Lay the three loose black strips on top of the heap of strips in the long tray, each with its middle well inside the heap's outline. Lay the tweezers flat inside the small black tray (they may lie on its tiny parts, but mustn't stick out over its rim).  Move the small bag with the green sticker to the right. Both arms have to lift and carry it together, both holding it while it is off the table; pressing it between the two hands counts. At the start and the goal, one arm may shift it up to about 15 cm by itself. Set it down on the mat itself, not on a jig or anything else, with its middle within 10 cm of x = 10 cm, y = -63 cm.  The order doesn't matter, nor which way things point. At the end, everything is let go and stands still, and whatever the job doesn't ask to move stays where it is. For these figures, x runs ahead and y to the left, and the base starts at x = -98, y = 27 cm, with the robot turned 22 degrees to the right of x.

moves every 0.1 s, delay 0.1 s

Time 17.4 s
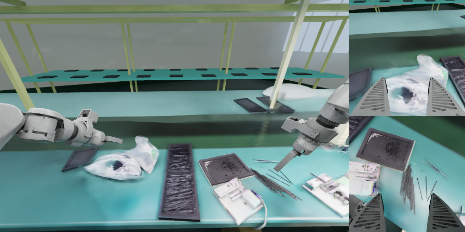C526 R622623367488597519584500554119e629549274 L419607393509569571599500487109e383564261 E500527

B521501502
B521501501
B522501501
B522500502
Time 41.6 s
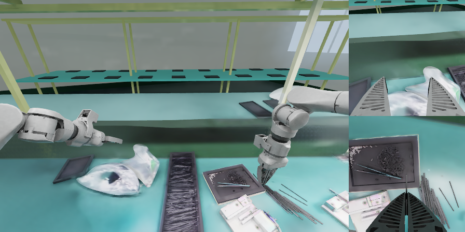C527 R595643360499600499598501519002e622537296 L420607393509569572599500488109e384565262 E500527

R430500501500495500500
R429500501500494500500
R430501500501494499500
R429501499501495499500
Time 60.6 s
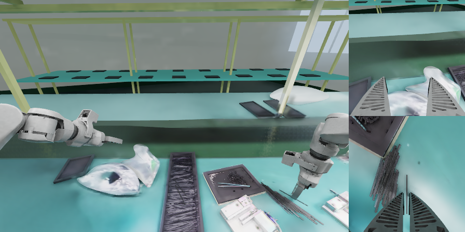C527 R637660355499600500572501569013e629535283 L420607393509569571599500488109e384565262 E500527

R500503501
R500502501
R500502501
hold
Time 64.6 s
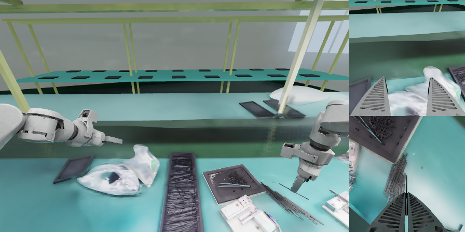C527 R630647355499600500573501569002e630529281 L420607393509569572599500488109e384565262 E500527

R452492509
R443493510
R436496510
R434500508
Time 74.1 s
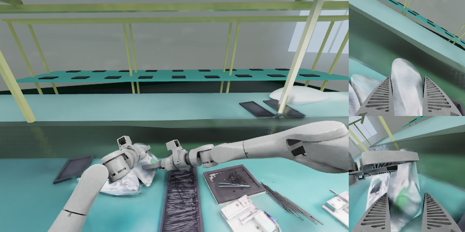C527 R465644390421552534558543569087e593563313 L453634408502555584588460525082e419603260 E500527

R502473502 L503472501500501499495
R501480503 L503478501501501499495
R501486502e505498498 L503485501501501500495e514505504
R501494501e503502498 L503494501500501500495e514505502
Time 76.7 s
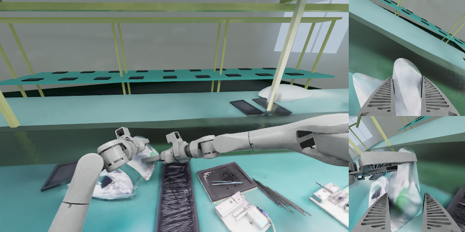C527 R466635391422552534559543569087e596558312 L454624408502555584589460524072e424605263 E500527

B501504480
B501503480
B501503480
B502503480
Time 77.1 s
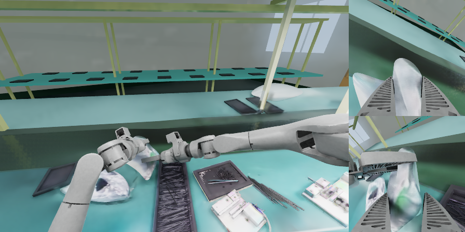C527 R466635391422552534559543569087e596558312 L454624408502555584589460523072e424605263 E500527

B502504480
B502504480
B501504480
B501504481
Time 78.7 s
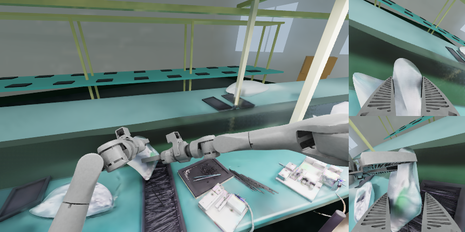C527 R466636389422552535559543569086e595560310 L454625406503555584589460523072e423606262 E500527

B502503480
B501503480
B501503480
B501503480
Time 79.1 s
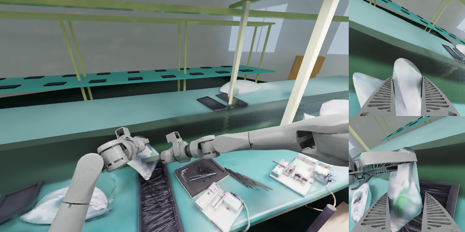C527 R466636389422552535559543569086e595560310 L454625406503555584589460523072e423606261 E500527

B502503481
B502503480
B502503481
B502503480
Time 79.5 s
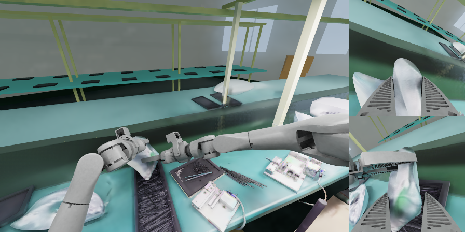C527 R466636389422552535559543569086e595560310 L454625406503555584589460523072e423606262 E500527

B502503480
B502503480
B501503480
B501503480
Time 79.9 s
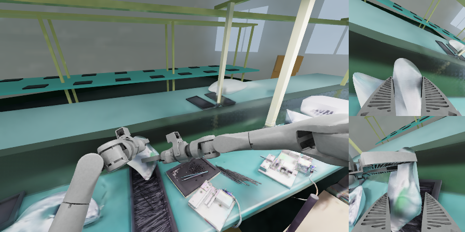C527 R466636389422552535559543569086e595560310 L454625406503555584589460523072e423606261 E500527

B501503480
B502503481
B502503481
B502503481
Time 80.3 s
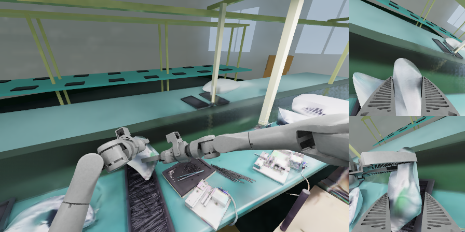C527 R469635392422552535559543569086e599558313 L457624409503555584589460523072e426605264 E500527

B502503480
B501503480
B501503480
B501503480
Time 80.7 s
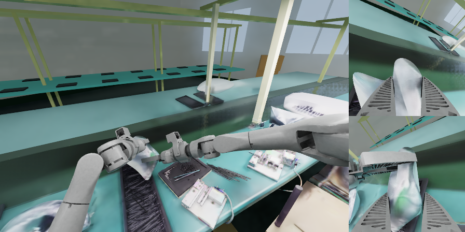C527 R469635392422552535559543569086e599558313 L457624409503555584589460523072e426605264 E500527

B502503480
B502503480
B502503480
B501503481
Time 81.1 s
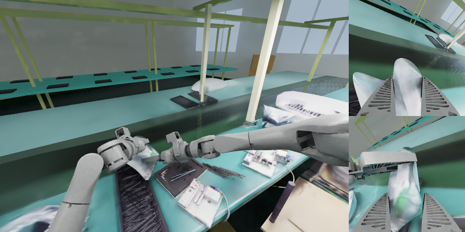C527 R469635392422552535559543569086e599558313 L457624409503555584589460523072e426605264 E500527

B501503481
B501503481
B501503480
B501503480
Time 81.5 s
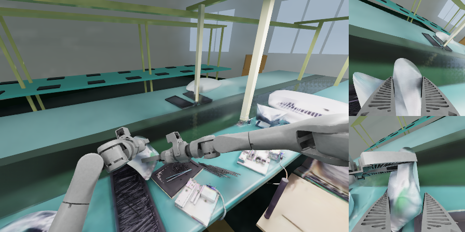C527 R469635392422552535559543569086e599558313 L457624409503555584589460523072e426605264 E500527

B502503480
B502503480
B503503480
B503502480
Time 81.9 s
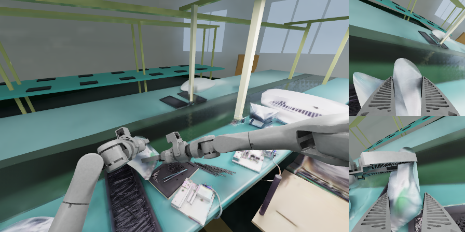C527 R469635392422552535559543569086e599558313 L457624409503555584589460523072e426605264 E500527

B504502481
B505502480
B505501481
B506501480
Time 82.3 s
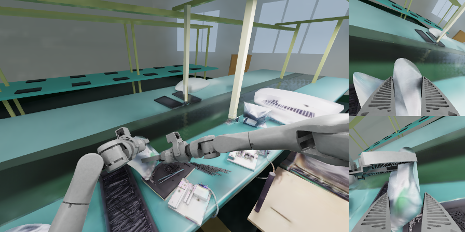C526 R464637390422552536560543568086e593560309 L452626407504555584589460522072e420607262 E500527

B506500480
B506500480
B506500480
B506500480
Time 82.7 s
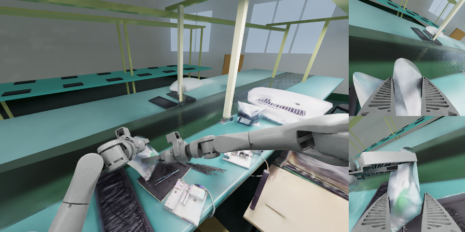C527 R465633391422552535559543569086e595557312 L454622408503555584589460523072e423604263 E500527

B507500480
B507499481
B507499481
B506499481
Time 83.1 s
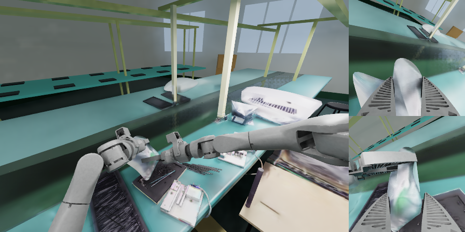C527 R465633391422552534559543569086e595557312 L454622408503555584589460523072e423604263 E500527

B506500480
B506500480
B506500480
B507500480
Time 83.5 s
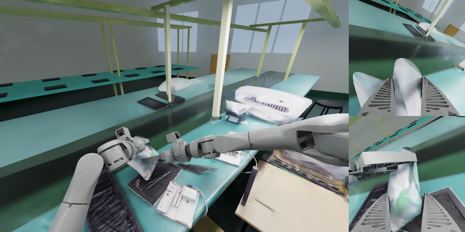C527 R461635395422552535559543569086e590558315 L449624412503555584589460523072e418605267 E500527

B507500480
B507500481
B507499481
B506499480
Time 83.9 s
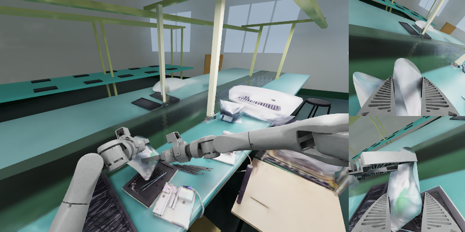C527 R466635390422552535559543569086e596558311 L454624407503555584589460523072e423605263 E500527

B506499480
B506500480
B506500480
B507500481
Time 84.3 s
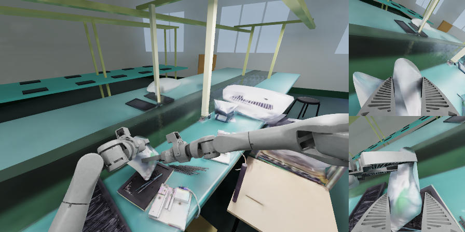C527 R466635390422552535559543569086e596558311 L454624407503555584589460523072e423605263 E500527

B507500481
B507500481
B506500480
B506500480
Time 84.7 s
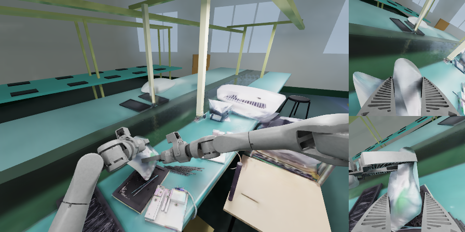C527 R467634390422552534559543569086e597558311 L456623407503555584589460523072e425604262 E500527

B505500486
B504500492
hold
hold
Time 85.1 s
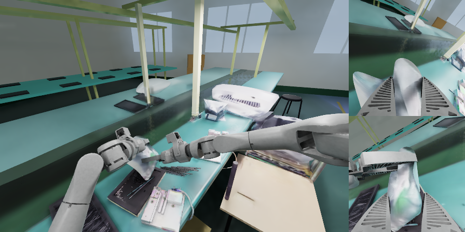C527 R467634389422552534558543569085e597558311 L455623406502555584588460524072e425604261 E500527

hold
hold
R502500502 L503500502
R504500504500501500490 L505500504
R510500509500502500490 L511501510500502500500
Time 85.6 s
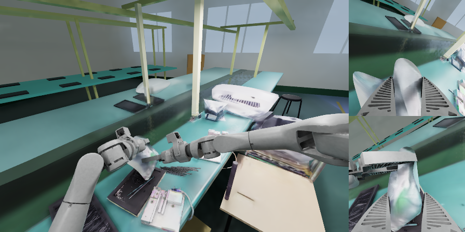C527 R467634390422552534558543569085e597557311 L455623407502555584588460524072e426604262 E500527

R514500514500503500490 L516501515e515501515
R520499520500504500490 L522500522500503500500e519499522
R524499524500505501490 L527499526500505500500
R528499529500506501490 L531499531500506500500
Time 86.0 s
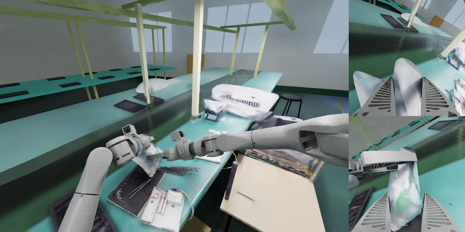C527 R473634396423552538561542567085e598557310 L463623413506555584589460520072e430603268 E500527

R530499531500506500490 L532499533500505500500e515489534
R530498532500506500490 L533499535500505500500e517487534
R531498532500506500490e500508497 L534499534500506500500
R531498532500506501490e499509497 L534498534500506500500
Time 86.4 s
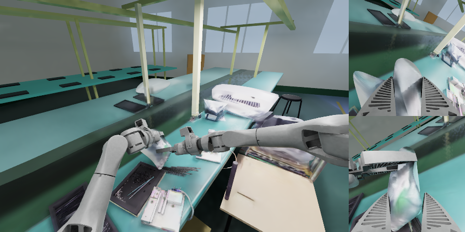C527 R485634408427552544567542562085e599558310 L476623426513554583590459513072e434598281 E500527

R531501530499506501490 L534500534500505500500
R530500531500506500490 L533499534500505501500
R529498532500506500490 L532497535500505501500
R528498531500506501490 L530497534500505500500
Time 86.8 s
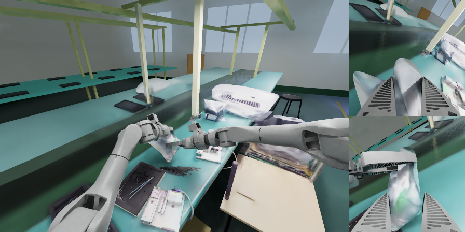C527 R498635421431552550572542556085e598560309 L490624440520555581591460505072e438589295 E500527

R526498530500506501490e490508502 L529498533501505500500
R520504524500505501490 L523503527501504501500
R516511517500504501490 L517510521500503501500
R509518511 L510517514
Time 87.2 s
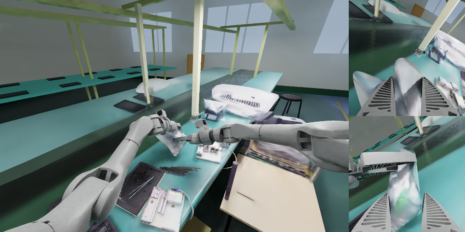C527 R508635432434552555575542550085e595562310 L501624451526554580591459498072e442578306 E500527

R504520508 L504520510
R500520503 L500520505
R499518500 L498517502
R498514499 L497513501
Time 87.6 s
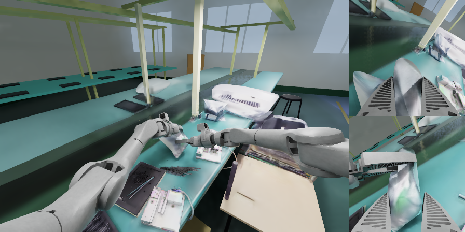C527 R510642435435551556576543549085e589567311 L504631454527555579591459497072e445573309 E500527

R498511499 L498511501
R498509499 L498509501
R499508499 L498508500
R499505499 L498505500
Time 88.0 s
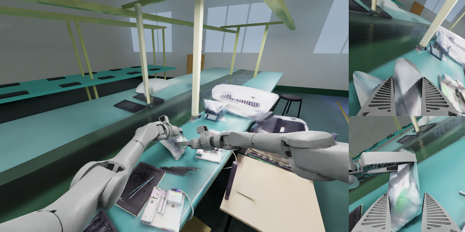C527 R510646435435551556576543549085e586569310 L504635454527555579591459497072e446573310 E500527

R499503499 L498503500
R499502499 L498502500
R499502499 L498502500
R499502499 L498502500
R499502499 L498502500
R499502499 L498502500
R499502499 L498503500
R499502499 L498503500
R499502499 L498502500
R499502499 L498503500
R499502499 L498503500
R499502499 L498502500
R499502499499500500509 L498502500500500501537
